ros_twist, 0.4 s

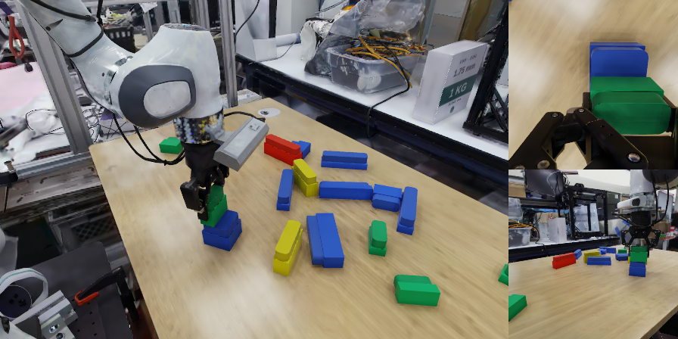R 402 87 88, -1 0 -100, -83 -56 0, 63. Camera 217 -393 503, 44 71 -55, 84 -55 -5

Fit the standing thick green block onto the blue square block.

twist: {linear: {x: 0.001, y: 0.001, z: -0.027}, angular: {x: 0.00, y: 0.00, z: 0.00}}
gripper: {position: 0.023}
